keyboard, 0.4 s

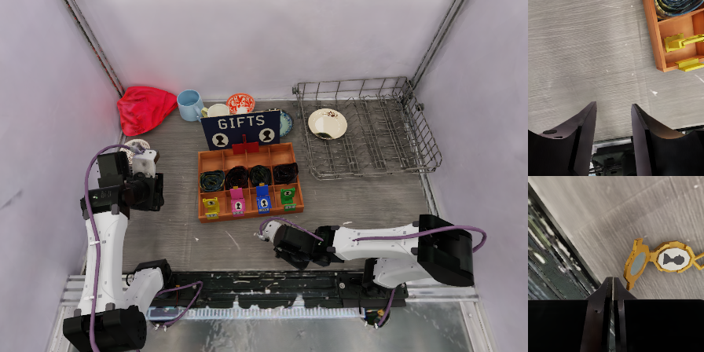R 69 943 245, -37 91 21, 48 -1 88, 0. L -325 783 375, 9 82 57, 99 0 -16, 33. Camera 978, -2 87 50, 100 2 0

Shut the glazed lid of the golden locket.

R> d6 r9 w9 L> w1 x1
